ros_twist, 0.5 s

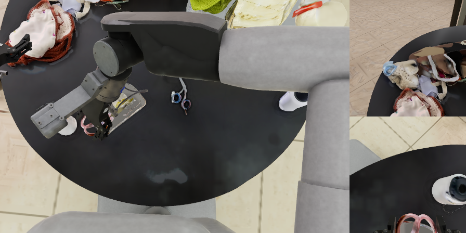R 271 144 109, -31 36 -88, 78 62 -2, 53. L 457 318 154, 82 -12 -56, -15 -99 -1, 70. Camera 141 -15 841, 20 -4 -98, 0 -100 4

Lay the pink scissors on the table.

right_twist: {linear: {x: -0.014, y: -0.043, z: 0.038}, angular: {x: -0.12, y: -0.03, z: -0.15}}
right_gripper: {position: 0.011}
left_twist: {linear: {x: 0.000, y: 0.000, z: 0.000}, angular: {x: 0.00, y: 0.00, z: 0.00}}
left_gripper: {position: 0.070}
